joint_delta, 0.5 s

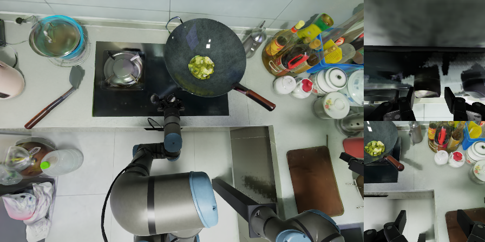R joints -73 -55 -110 -79 83 15, 377 -361 415, 47 0 -88, 0 -100 0, 88. L joints -87 -132 -123 41 88 -180, 666 196 23, 80 3 -59, -3 100 0, 56. Camera 421 221 848, 14 -10 -98, -2 -99 10

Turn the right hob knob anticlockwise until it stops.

L640522495370136820499
